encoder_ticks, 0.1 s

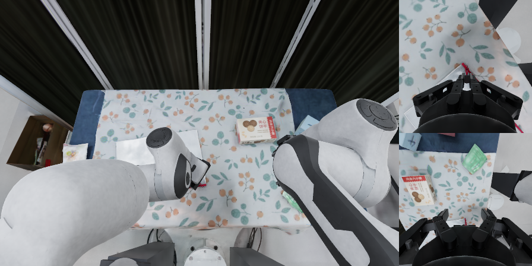R joints 6 -25 -7 -156 10 127 34, 359 -225 222, -5 19 -98, -100 -6 4, 78. L joints -24 9 -6 -152 -38 156 79, 344 30 51, -13 -23 -96, -88 48 0, 11. Camera 194 -20 864, 39 5 -92, 6 -100 -3
2111,1761,1964,276,2162,3493,2436,78,1779,2152,1976,322,1614,3824,2951,11

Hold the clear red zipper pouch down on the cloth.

2111,1761,1964,276,2162,3493,2436,78,1780,2153,1976,324,1612,3826,2955,0
